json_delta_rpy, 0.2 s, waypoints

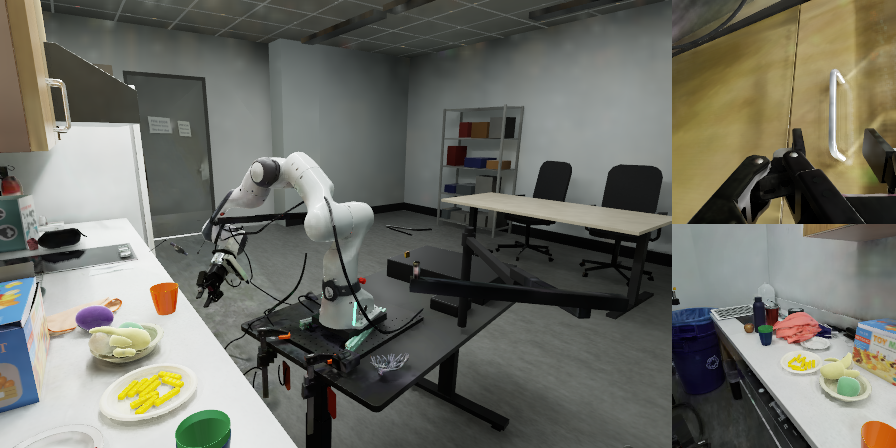R 234 -484 115, 74 52 -44, 52 -1 86, 48. Camera 869 803 707, -71 -67 -22, -69 73 0

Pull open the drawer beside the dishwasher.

{"arm": {"position": {"x": 9.5, "y": 4.6, "z": -0.7}, "rotation": {"roll": 1.2, "pitch": -7.7, "yaw": -1.6}, "grip": 0.55}}
